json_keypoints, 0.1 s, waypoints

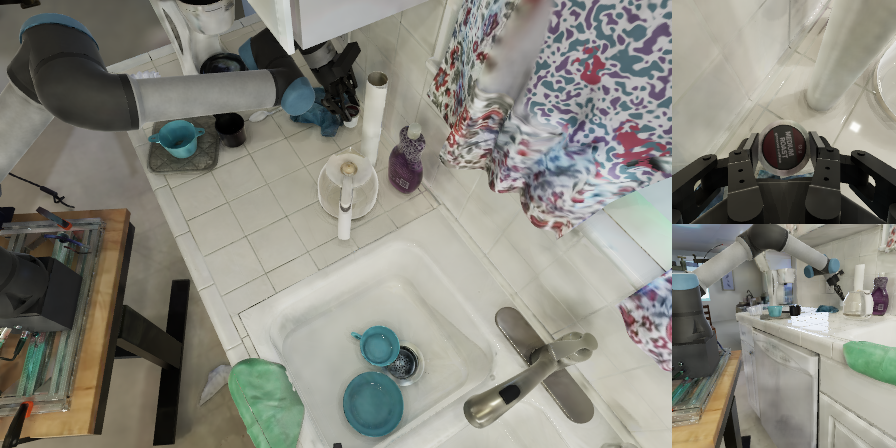R 806 396 94, 43 -24 -87, -50 -87 0, 44. Camera 703 -387 948, 4 46 -88, 100 -8 1
{"arm": {"points": [753.7, 425.5, 198.5, 821.6, 423.7, 94.6, 790.1, 368.5, 94.4]}}

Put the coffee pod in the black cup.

{"arm": {"points": [749.9, 428.5, 210.5, 817.4, 425.4, 106.4, 785.4, 370.7, 106.6]}}
